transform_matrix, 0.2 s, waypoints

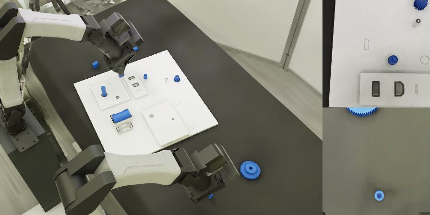R 298 -319 52, 43 -10 -90, -26 -97 -2, 29. L 386 187 70, 47 -10 -88, -21 -98 0, 7. Camera -62 -598 1098, 37 45 -81, 78 -63 0
right matrix: 0.865 -0.259 0.429 0.298 -0.241 -0.966 -0.096 -0.319 0.440 -0.020 -0.898 0.052; gripper: 0.029
left matrix: 0.860 -0.208 0.465 0.386 -0.184 -0.978 -0.098 0.187 0.475 -0.001 -0.880 0.070; gripper: 0.007

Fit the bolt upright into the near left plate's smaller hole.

right matrix: 0.853 -0.244 0.462 0.300 -0.208 -0.970 -0.127 -0.326 0.478 0.012 -0.878 0.059; gripper: 0.028
left matrix: 0.859 -0.216 0.465 0.386 -0.191 -0.976 -0.101 0.187 0.476 -0.002 -0.880 0.069; gripper: 0.000
